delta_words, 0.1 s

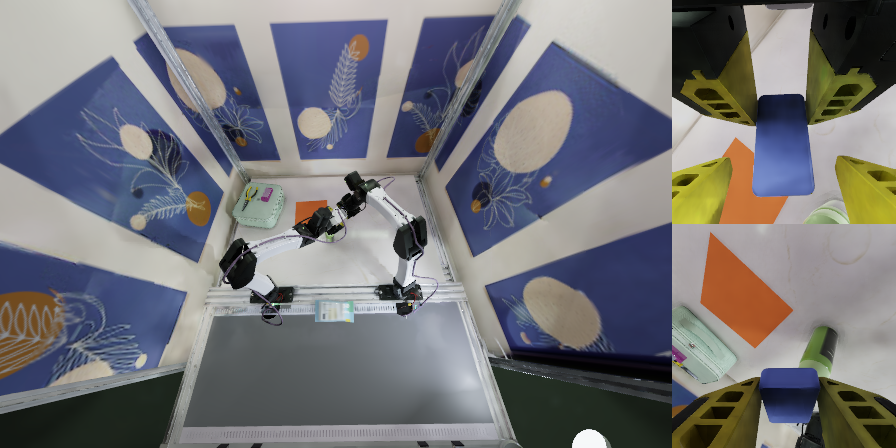R 17 770 519, -45 88 13, 60 40 -69, 36. L -15 774 492, 46 53 71, 58 42 -70, 69. Camera 942, -2 86 50, 100 2 0

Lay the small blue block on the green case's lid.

R right 0 close 36 L right 0 tipaway 0 open 1
